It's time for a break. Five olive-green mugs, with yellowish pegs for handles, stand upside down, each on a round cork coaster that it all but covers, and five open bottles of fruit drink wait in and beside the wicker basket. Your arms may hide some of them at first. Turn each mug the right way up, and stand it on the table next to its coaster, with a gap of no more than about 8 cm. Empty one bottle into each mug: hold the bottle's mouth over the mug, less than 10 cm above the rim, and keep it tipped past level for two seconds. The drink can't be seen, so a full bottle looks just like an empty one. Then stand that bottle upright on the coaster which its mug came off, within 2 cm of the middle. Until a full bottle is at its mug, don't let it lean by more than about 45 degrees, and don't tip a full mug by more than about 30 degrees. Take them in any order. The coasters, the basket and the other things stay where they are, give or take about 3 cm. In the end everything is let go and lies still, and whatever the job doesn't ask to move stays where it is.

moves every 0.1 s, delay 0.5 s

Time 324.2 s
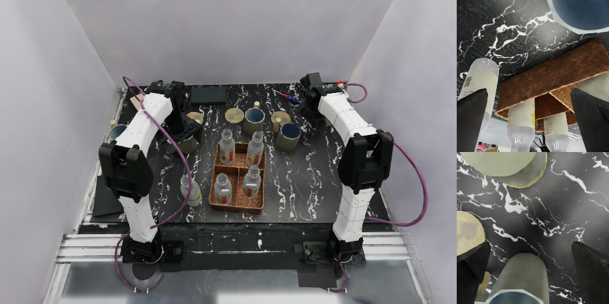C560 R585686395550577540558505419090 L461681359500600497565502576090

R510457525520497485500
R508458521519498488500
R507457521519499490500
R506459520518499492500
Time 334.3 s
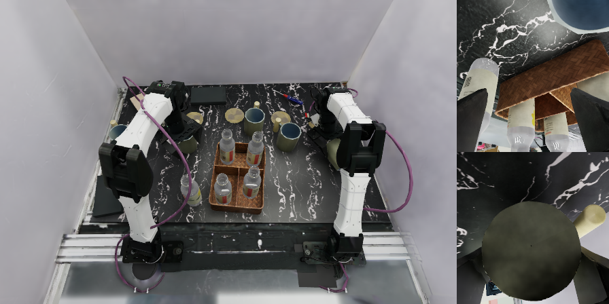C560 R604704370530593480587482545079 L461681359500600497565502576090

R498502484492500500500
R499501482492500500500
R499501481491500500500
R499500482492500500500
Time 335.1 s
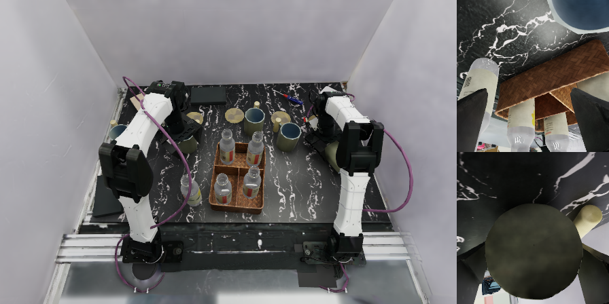C560 R605707368530593477587483547090 L461681359500600497565502576090

R501478518537495509500
R503481522538495510500
R504487521536494511500
R503490521535493512500
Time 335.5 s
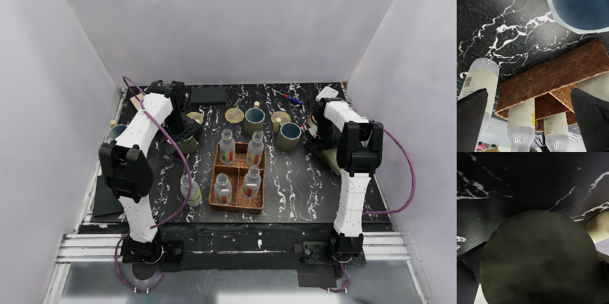C560 R604711360529591472586488549090 L461681359500600497565502576090

R503490521535493512500
R503487523537492512500
R502485524537492513500
R502484525537491513500
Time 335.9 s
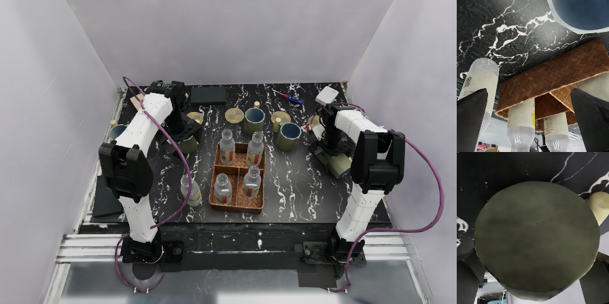C560 R605707357521598497586483549090 L461681359500600497565502576090

R502484526537491513500
R501483525537490513500
R500483525537490513500
R499484524536489514500
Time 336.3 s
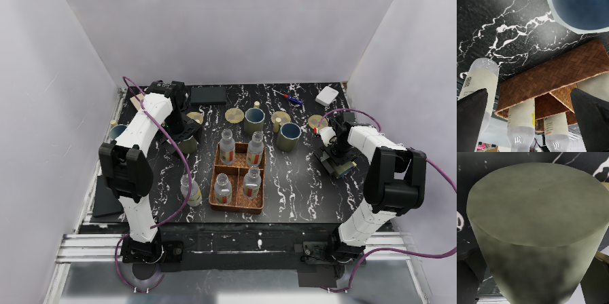C560 R607708354510598519586482548090 L461681359500600497565502576090

R498484524536489514500
R496485523535488514500
R494485521532488512500
R492485519529488511500
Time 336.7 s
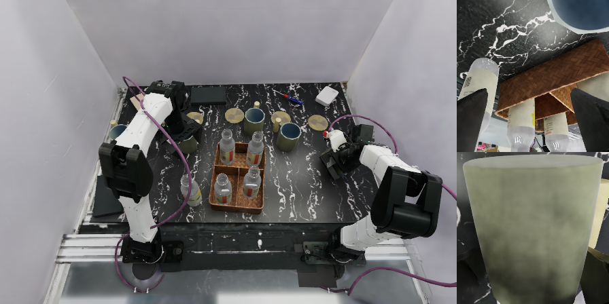C560 R608708353497590543587481546090 L461681359500600497565502576090

R491485517522490508500
R491485515517492505500
R492485514512493503500
R494486513510495502500
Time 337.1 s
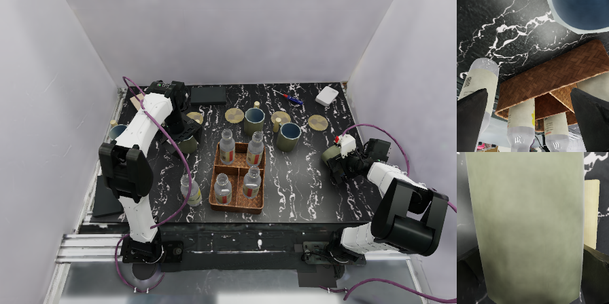C560 R610708354485575564587480544090 L461681359500600497565502576090

R496486512509496501500
R497487512509496500500
R498488511508497500500
R499490509506498499500
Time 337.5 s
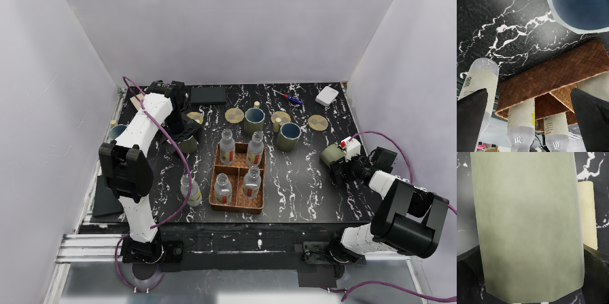C560 R609708356478566571587480546090 L461681359500600497565502576090

R500493506504499499500
R501496503
R502497500
R502499499
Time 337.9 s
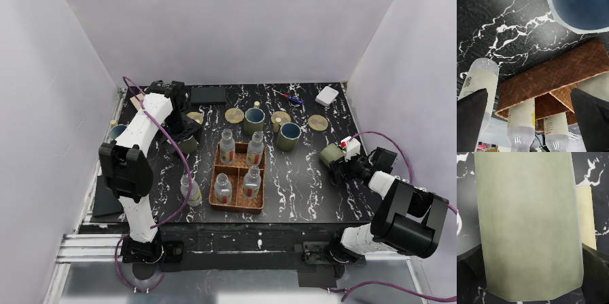C560 R608706357475563574586479547090 L461681359500600497565502576090

hold
hold
R500499499500500500460
R500499499500500500460
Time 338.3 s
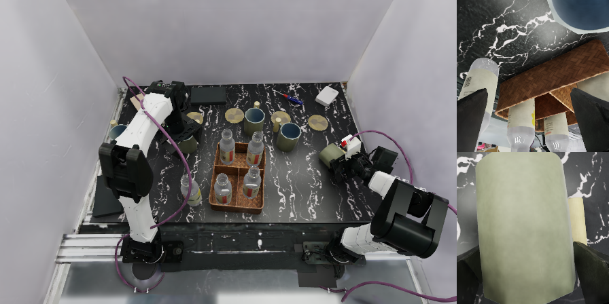C560 R608705359474560576585477548090 L461681359500600497565502576090

R500500499500500500460
R500499500500500500460
R500500500500500500460
R500489500
R500478500
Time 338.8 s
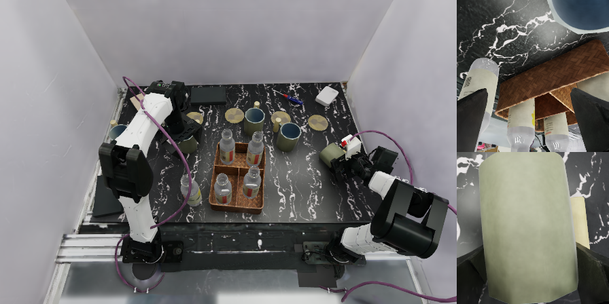C560 R608705359474560576585477548083 L461681359500600497565502576090

R504470502496497493490
R509463508494493487490
R516464515492490480490
R517471514490488476490
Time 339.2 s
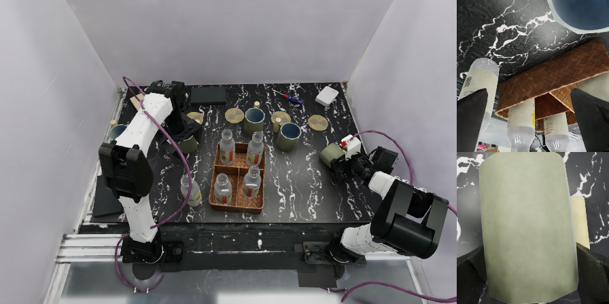C560 R607705358474560575585477548083 L461681359500600497565502576090

R516483509487487475490
R516491506484487475490
R518495506483487475490
R519493508483487474490
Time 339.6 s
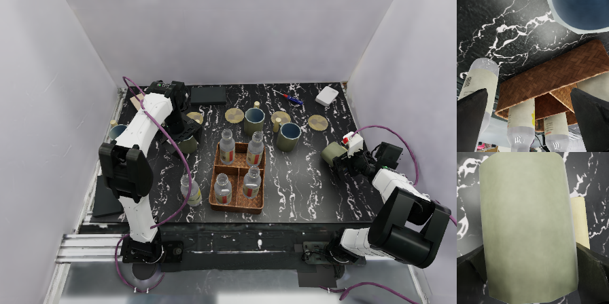C560 R609696359475564572581473552083 L461681359500600497565502576090

R519491510484486474490
R519490511485486474490
R519491511485486474490
R519492510484486473490
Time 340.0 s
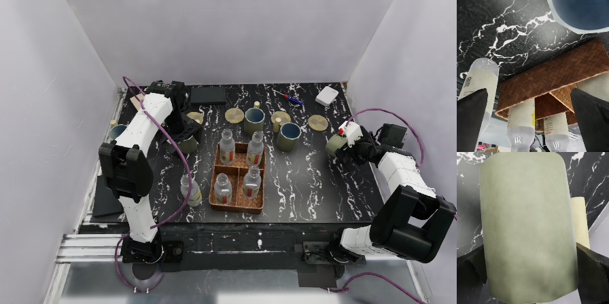C560 R611690362481576562567464565083 L461681359500600497565502576090

R518492511484486473490
R518492512484486473490
R518492513484486473490
R518492513484487472490
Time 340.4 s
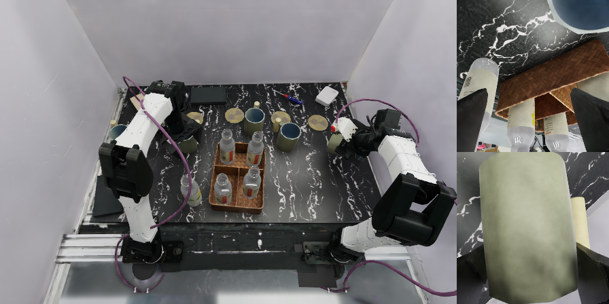C560 R614687366491586550548460578083 L461681359500600497565502576090

R518492514484487472490
R517493514484487472490
R516493514484487471490
R516493514484487471490
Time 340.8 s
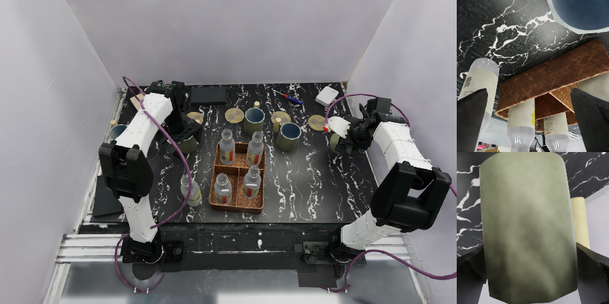C560 R616686370504593538528463589083 L461681359500600497565502576090

R515494515485487470490
R514494516485488470490
R513497517485488469490
R512499518486488468490
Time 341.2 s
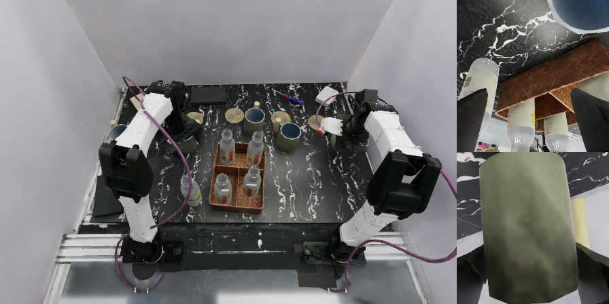C560 R618685374518594528508471595083 L461681359500600497565502576090

R512505516488490471490
R512509513490492474490
R513507512494495478490
R512508508496497482490
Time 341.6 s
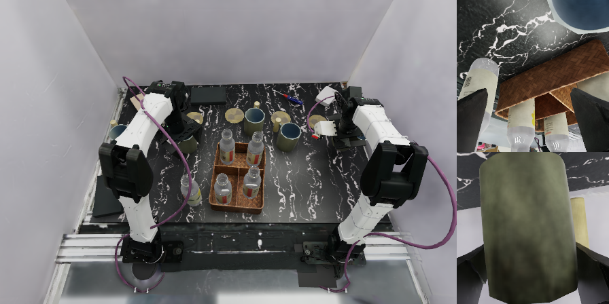C560 R618686379535591520490483598083 L461681359500600497565502576090

R511509503497498486490
R510511500496499489490
R509511500496500490490
R509508501497500491490
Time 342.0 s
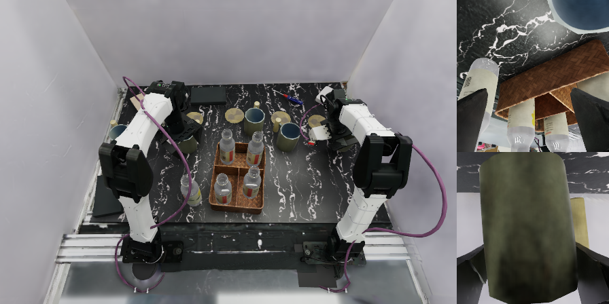C560 R618690382549586516477495597083 L461681359500600497565502576090

R508509500497501491490
R508510499497501491490
R508511499496501491490
R508509498496501491514
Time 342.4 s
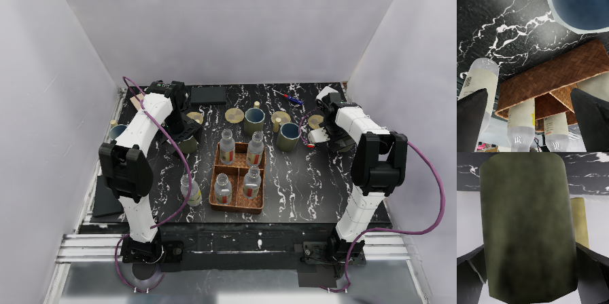C560 R619693383552584517475496597083 L461681359500600497565502576090

R508506498496501491509
R508503498497501491508
R507503498497501492500
R506505497496500493500
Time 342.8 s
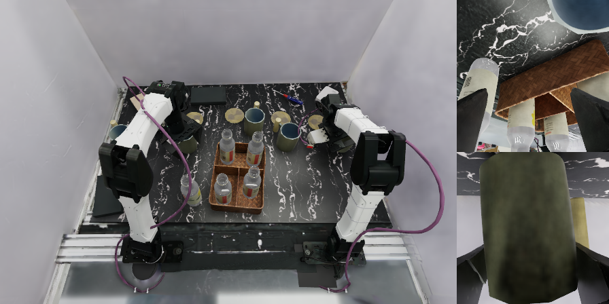C560 R619695384552583517475496597083 L461681359500600497565502576090

R505505496496500493500
R505506496495500494500
R504506496496500495500
R503505496496500497500
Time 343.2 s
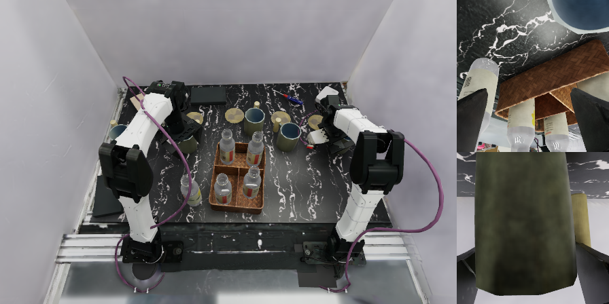C560 R620695384554582518476495597090 L461681359500600497565502576090

R502501497
R500499499
R500499499
hold
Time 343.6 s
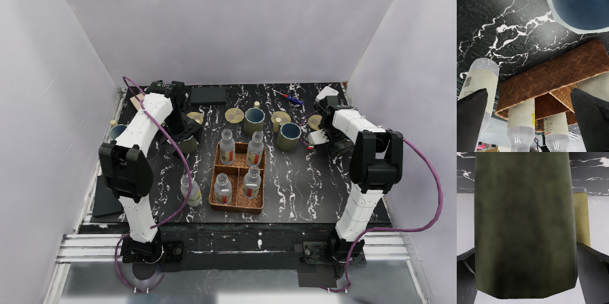C560 R621696384558580516475498597090 L461681359500600497565502576090

R500487499
R499474500
R499460500
R500446504
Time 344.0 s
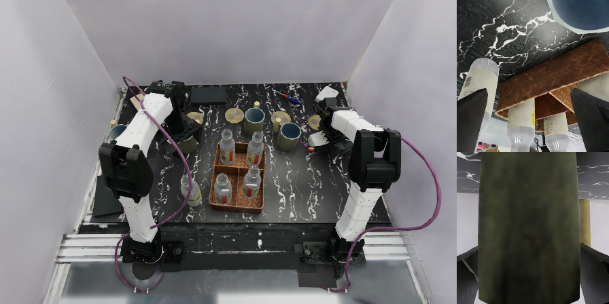C560 R621697383559579515475500597090 L461681359500600497565502576090

R492445498504502507500
R483448490505503515500
R472459480505505522500
R463469474506506529500
R456478471507507532500
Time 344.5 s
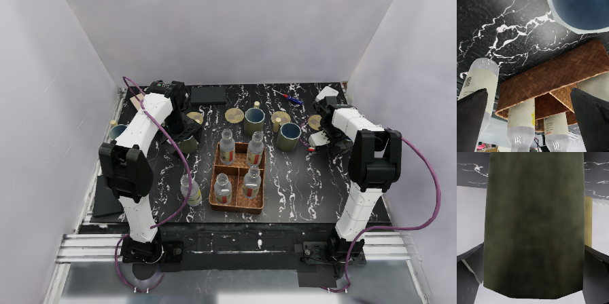C560 R621693383559580512475504597090 L461681359500600497565502576090

R451484470507507534500
R448487470507507535500
R447491467505507536500
R447495465503507536500
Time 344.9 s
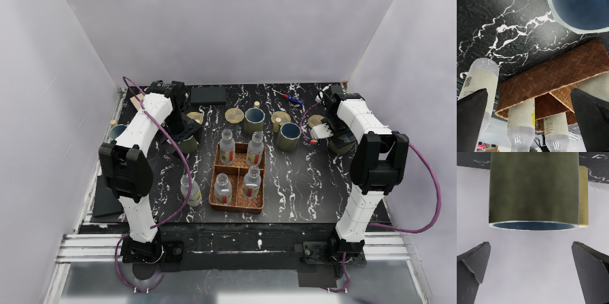C560 R617683380550586511477501597090 L461681359500600497565502576090

R446497465503508536500
R445497466503508536500
R444496467503507536500
R443494468504507537500
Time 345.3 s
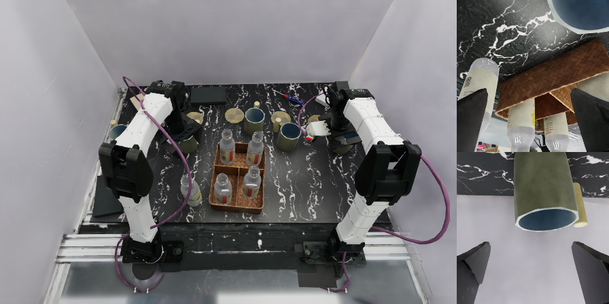C560 R606679373527595513483491598090 L461681359500600497565502576090

R443493469504507537500
R442492470504507537500
R442490473504507538500
R442490476504506538500
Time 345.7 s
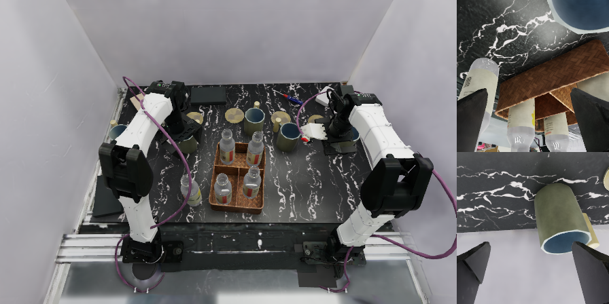C560 R595680363502599513492487599090 L461681359500600497565502576090

R441489477504506539500
R441488477504506539500
R441487477505506539500
R441484478505505539500
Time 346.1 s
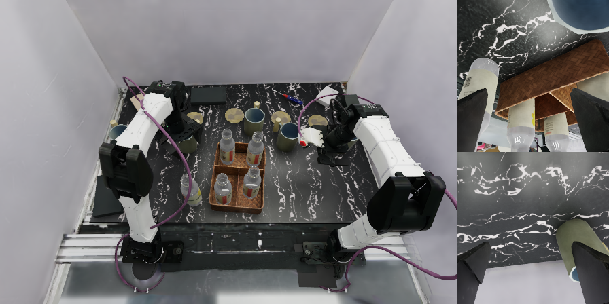C560 R583680352477596513501487599090 L461681359500600497565502576090

R441482479505505540500
R441481480504504540500
R441480480504504541500
R444479482503503540500
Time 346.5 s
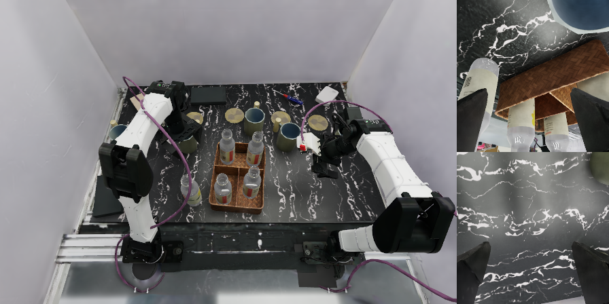C560 R571682342452587515511489599090 L461681359500600497565502576090

R448477485503502538500
R459475493503501530500
R464474495503499527500
R468475496503499525500
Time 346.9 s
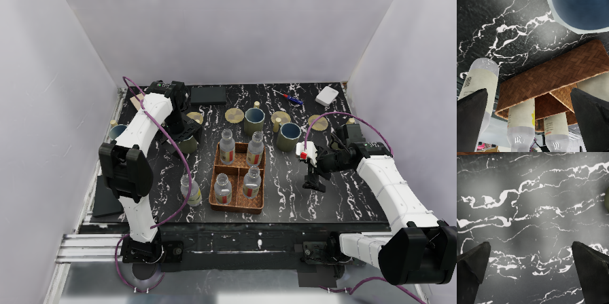C560 R559682333432571520520491598090 L461681359500600497565502576090

R471478494503498523500
R473479493503497520500
R476477496504497518500
R478478497504496517500
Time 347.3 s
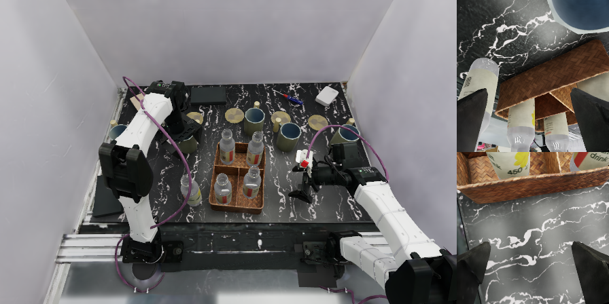C560 R549682329419553524526496596090 L461681359500600497565502576090

R480480496503496516500
R481481496503496514500
R481481496504495513500
R483482497504495512500
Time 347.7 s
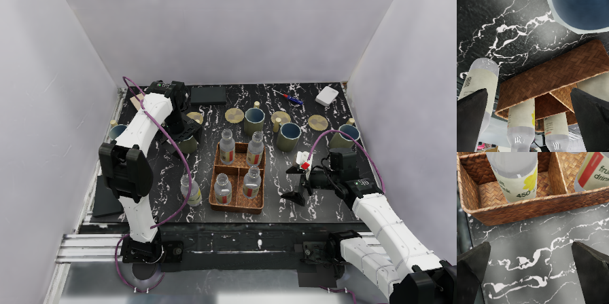C560 R543681327414543527529499596090 L461681359500600497565502576090

R487482498505495510500
R490483498504496509500
R492484497504495507500
R492486496504495507500
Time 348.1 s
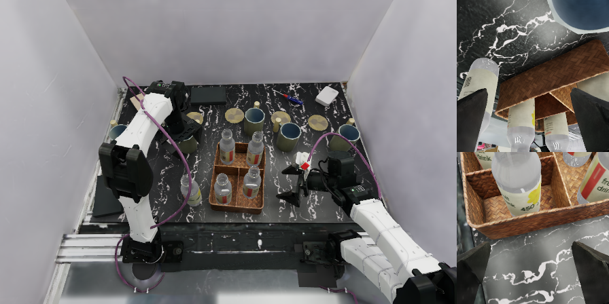C560 R540681326411536527530502595090 L461681359500600497565502576090

R493486495504495506500
R493486495504495506500
R494487495503495505500
R495490496502495504500
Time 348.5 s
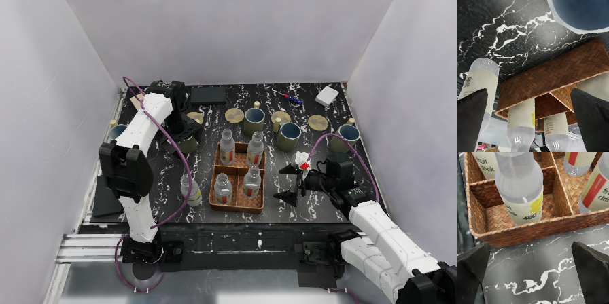C560 R538680327410533528531503595090 L461681359500600497565502576090

R497495497501497503500
R498498499
hold
hold
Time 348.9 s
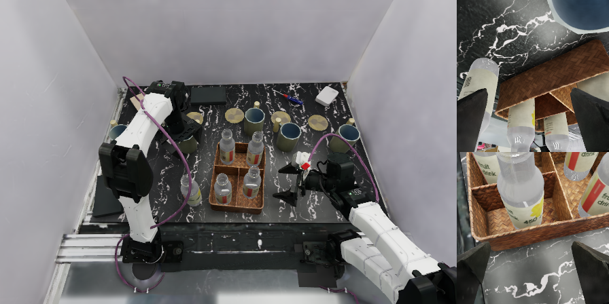C560 R537678326408529527529501596090 L461681359500600497565502576090

R501503500
R501503500
R501503500
R501502501
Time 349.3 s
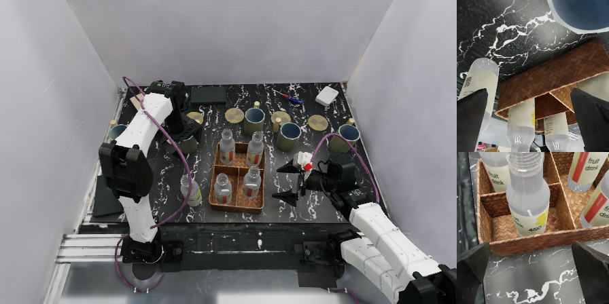C560 R536676326407526525526501597090 L461681359500600497565502576091

R501502501
hold
hold
hold
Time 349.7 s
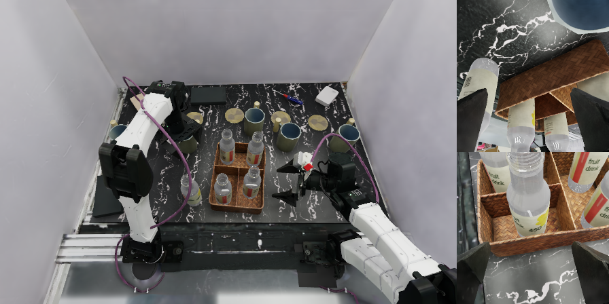C560 R536676326407526525526501597090 L461681359500600497565502576091

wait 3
R493503501
R485505502
R474507504
R469506509
R477500513503503501500
R480497516504505502500
R482494517505505502500
R482494515505504502500
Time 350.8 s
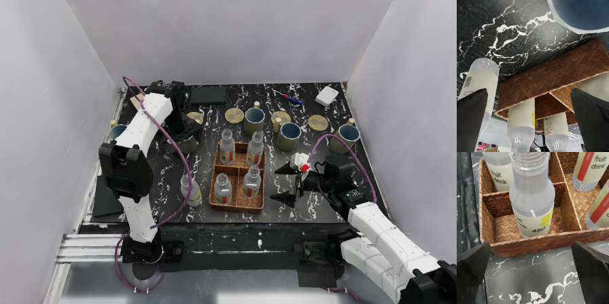C560 R533679324407528522523503597090 L461681359500600497565502576090

R482494512505503502500
R484490513505503503500
R486488513506503504500
R487488513505502504500
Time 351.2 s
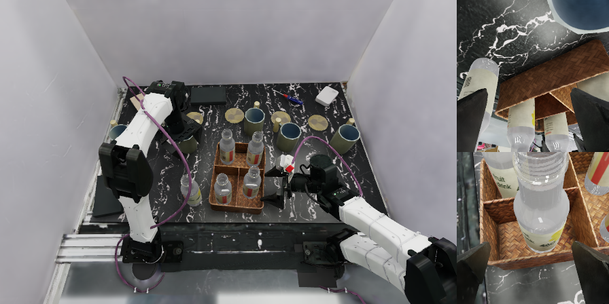C560 R526683326407530522524504597090 L461681359500600497565502576090

R487487512505502504500
R486487511505502504500
R485485511506501504500
R488484511506501504500
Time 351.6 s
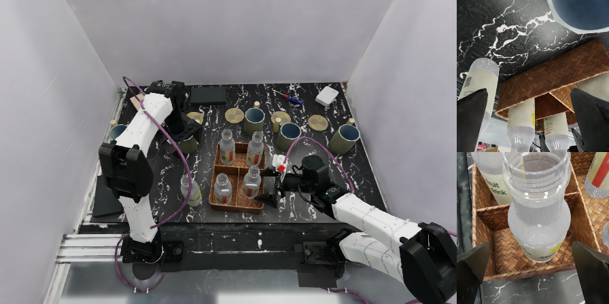C560 R522685326408531522525505597090 L461681359500600497565502576090

R491482512506502504500
R493480511506502504500
R493480511506501504500
R493480510506501504500
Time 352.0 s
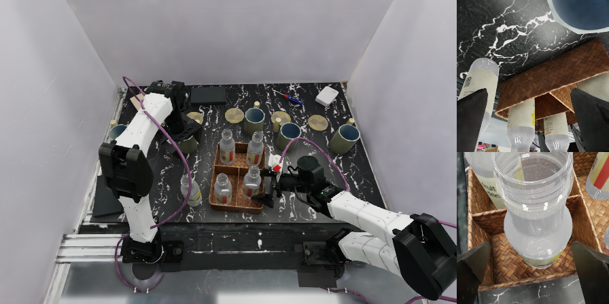C560 R519687327408532522525505597090 L461681359500600497565502576090

R493480510506501504500
R493481509506501504500
R495485507504500503500
R497491504502500502500
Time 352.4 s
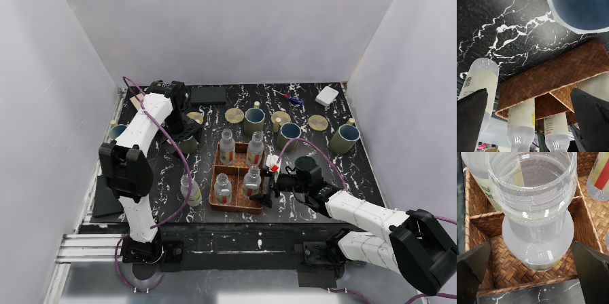C560 R519688327408532523526505597090 L461681359500600497565502576090

R499497501
hold
R501502499
R501502499
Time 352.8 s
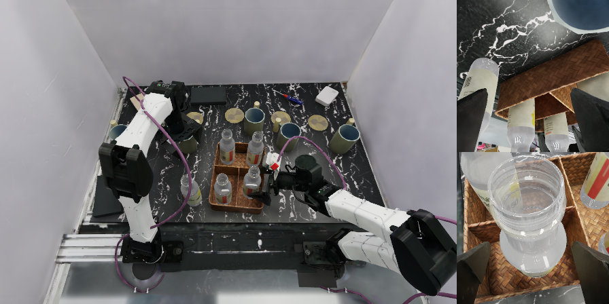C560 R517684329407528525526502597090 L461681359500600497565502576091

R501502499
R501502499
R501502499
R501502499
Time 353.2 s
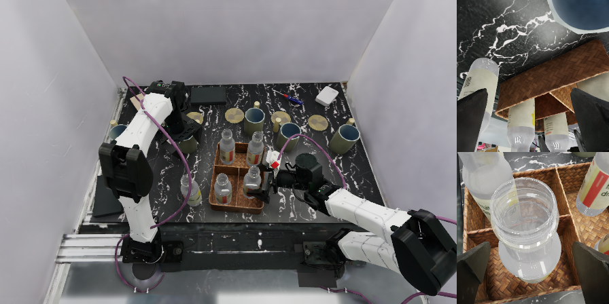C560 R517682330407527525526501596090 L461681359500600497565502576091

R501502499
R501501498
R500502498
R500502498
R501501498
R501501499
R501501498
R500501498
R500501498
R500502498500500500460
R501501499500500500460
R501501499500500500460
R501501500500500500460
R501501499500500500460
R500501499500500500460
R500489499
R500476499
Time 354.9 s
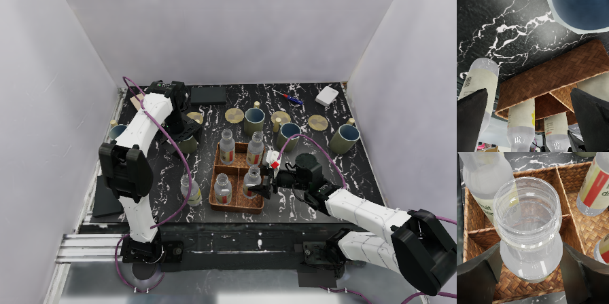C560 R517682330407527525526501597059 L461681359500600497565502576091

R501462500
R498449503
R496439506503500502490
R496439505503500502490
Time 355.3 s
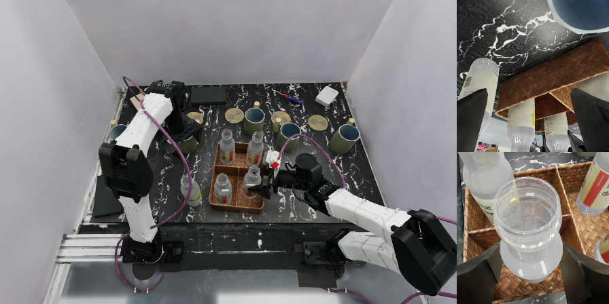C560 R517682330407527525526501597059 L461681359500600497565502576091

R499444504
R501447503
R513456509502501497490
R525464515503503496490
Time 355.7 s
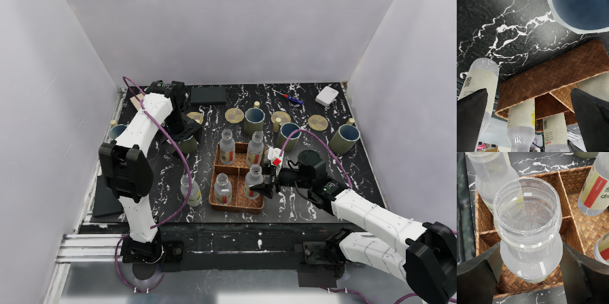C560 R517673329407528524526502597059 L461681359500600497565502576091

R536475520505504494490
R540483521506503492490
R539486519507501492490
R537486520508500492490
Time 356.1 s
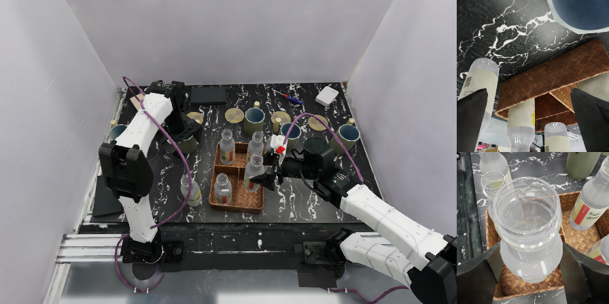C560 R517659329407528524526502596059 L461681359500600497565502576091

R535488521508500491490
R535492523507500491490
R535495524507499490490
R536495525507499491490
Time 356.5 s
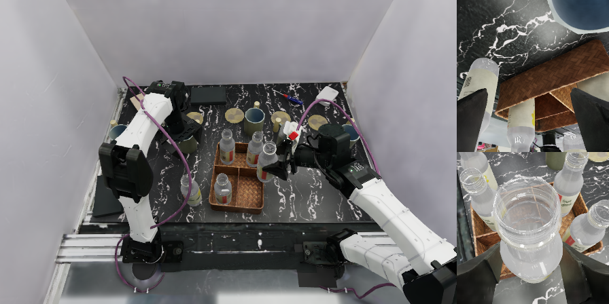C560 R530655337412535533535499594059 L461681359500600497565502576091

R535496526507499490490
R533495526507499491490
R532496527508498491490
R532497529508498491490
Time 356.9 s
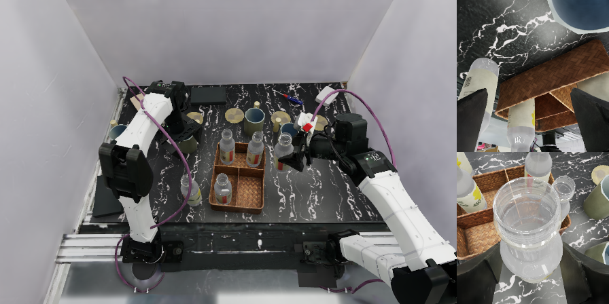C560 R542654344418541539540492591059 L461681359500600497565502576091

R532498531508498491490
R530499532507498491490
R529501534507498491490
R528503536507498491490
